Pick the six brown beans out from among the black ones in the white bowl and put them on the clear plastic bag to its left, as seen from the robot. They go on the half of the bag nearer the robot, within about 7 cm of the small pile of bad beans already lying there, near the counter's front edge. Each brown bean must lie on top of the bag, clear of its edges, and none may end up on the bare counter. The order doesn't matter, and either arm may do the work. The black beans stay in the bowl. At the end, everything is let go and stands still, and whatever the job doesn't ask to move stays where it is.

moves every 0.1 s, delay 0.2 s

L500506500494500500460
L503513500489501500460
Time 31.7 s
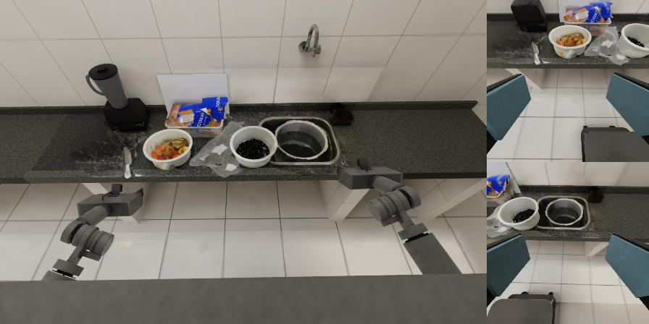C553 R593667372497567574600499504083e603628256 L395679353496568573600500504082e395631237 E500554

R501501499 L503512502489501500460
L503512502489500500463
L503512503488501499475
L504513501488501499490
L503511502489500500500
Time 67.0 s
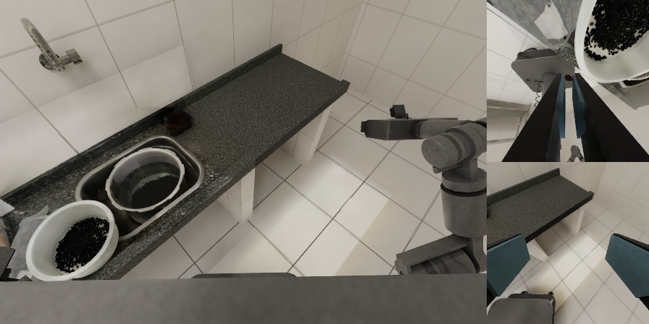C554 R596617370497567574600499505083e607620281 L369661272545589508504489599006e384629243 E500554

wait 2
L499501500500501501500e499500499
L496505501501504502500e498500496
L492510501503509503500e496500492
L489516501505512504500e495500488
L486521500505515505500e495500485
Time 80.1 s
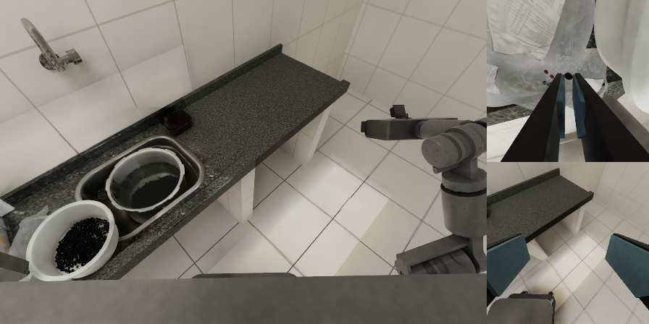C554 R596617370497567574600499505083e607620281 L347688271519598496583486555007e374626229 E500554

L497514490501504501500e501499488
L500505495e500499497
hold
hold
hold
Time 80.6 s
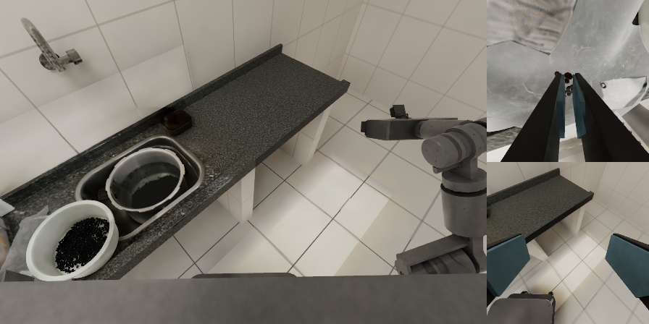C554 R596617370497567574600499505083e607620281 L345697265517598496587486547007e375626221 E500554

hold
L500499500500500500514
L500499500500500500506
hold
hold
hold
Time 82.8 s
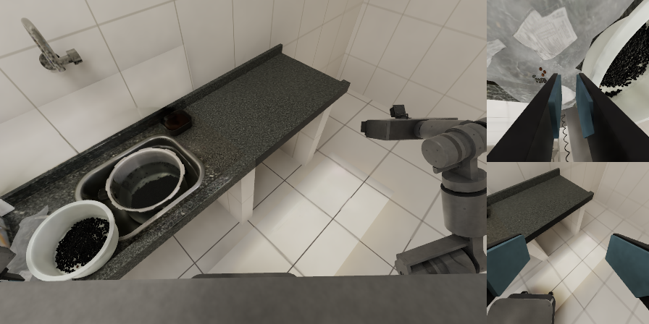C554 R596617370497567574600499505083e607620281 L345676278517598512535483592014e384629242 E500554

L528472509501464486500e519491540
L530476509500469486500e518490535
L529480508500475487500e515490529
L523485506500482489500e511491521
L513492504500490493500e506494512
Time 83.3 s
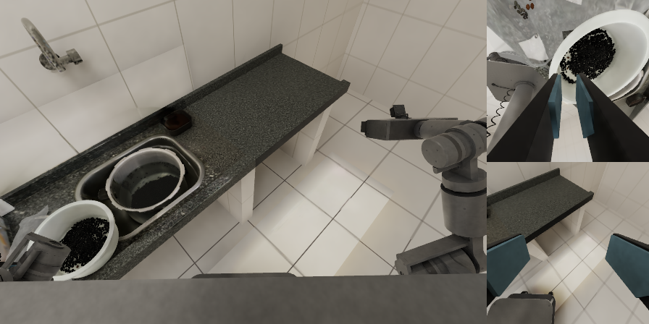C554 R596617370497567574600499505083e607620281 L359660282527593527465483592014e393626262 E500554

L504497502500496498500e502498505
hold
hold
hold
hold
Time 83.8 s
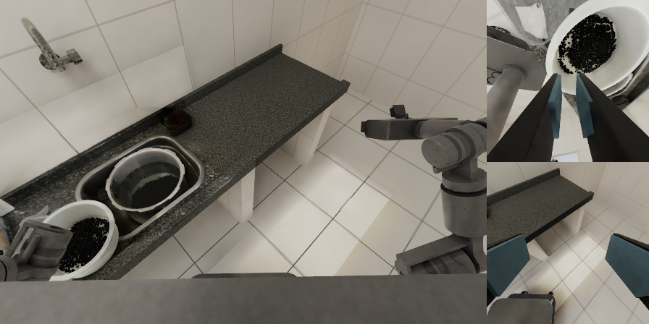C554 R596617370497567574600499505083e607620281 L364657283531590531452487587014e396624268 E500554

L500503504500501500500e501500499
L498512516499504500500e502501498
L500525530497507499500e504503496
L508536540496508499500e506504494
L520545544496509498500e508505493
L533551543496510497500e508504494
L542552537495509496500e509504495
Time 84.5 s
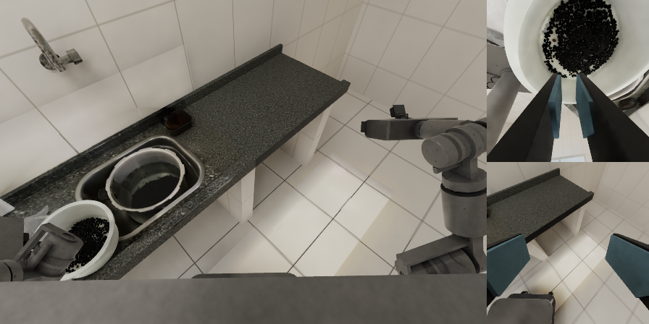C554 R596617370497567574600499505083e607620281 L365670299534591525460490591014e398625266 E500554

L545547526495506496500e508503495
L539537515496505498500e507503495
L525522506497503499500e504502497
L509508501e501500499
L502501500
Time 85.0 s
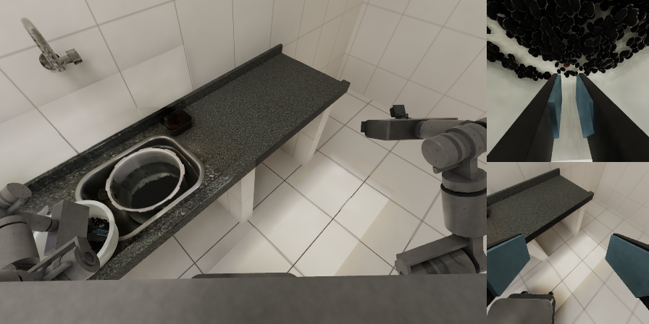C554 R596617370497567574600499505083e607620281 L385694315541590513471499596014e402627264 E500554

L500500500
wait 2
L499501499501500498500
L498503499501500497500
L497503499500500497500
L497502500501500497500
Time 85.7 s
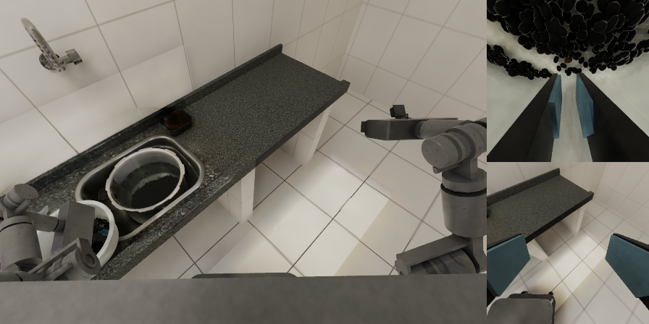C554 R596617370497567574600499505083e607620281 L387696316544589513472499596014e401627263 E500554

L497502500
L498502500500500498500
L498501500
L498501500
L500502500
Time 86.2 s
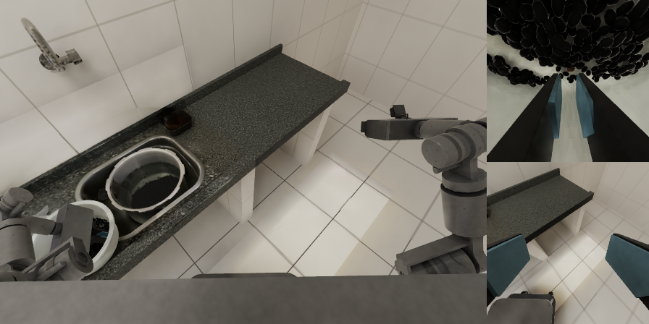C554 R596617370497567574600499505083e607620281 L385698315548587514472500596014e398627263 E500554

L500503500
L500503500
L500502500
L500502500
L500502500
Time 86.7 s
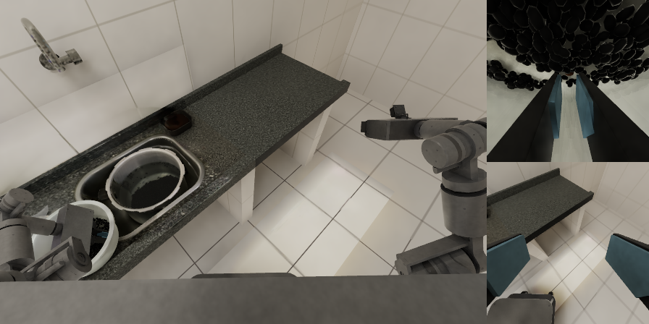C554 R596617370497567574600499505083e607620281 L385699315548587514472500596014e397627264 E500554

L499502500
L499503500
L500502500
hold
hold
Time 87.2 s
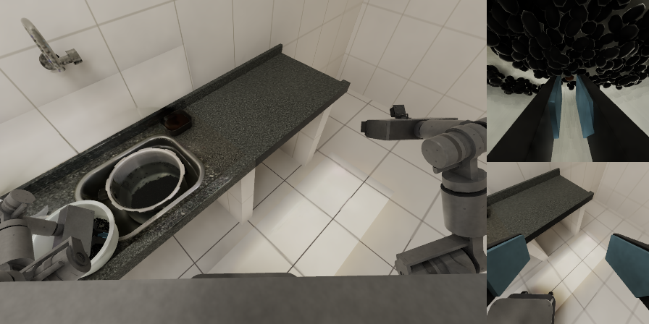C554 R596617370497567574600499505083e607620281 L385700315548587514471500596014e397627264 E500554

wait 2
L500500500500500500495
L500500500500500500495
L500500500500500500495
L500499500500500500495
L500499500500500500495
L500500500500500500495
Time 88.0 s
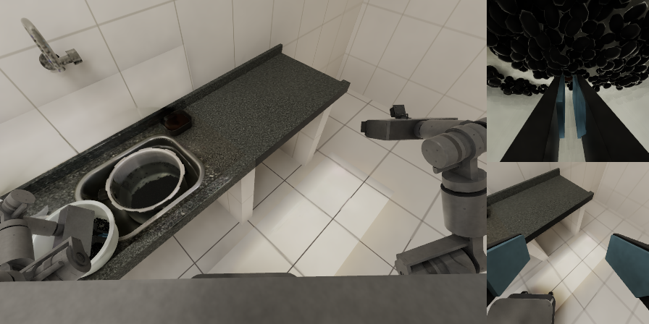C554 R596617370497567574600499505083e607620281 L385700315548587514471500596007e397627264 E500554

L500500500500500500495
L500500500500500500509
hold
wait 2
L499496499501499499500e499500499
L495488496501495496500e499500498
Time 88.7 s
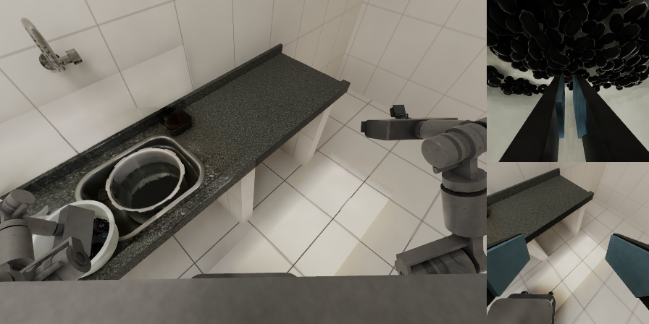C554 R596617370497567574600499505083e607620281 L385700315548587514471500596007e397627263 E500554

L490478492502491494500e499500497
L485469488504488492500e499501495
L482462483506486491500e499501494
L481458477507485491500e500501494
L483457471507486492500e501501495
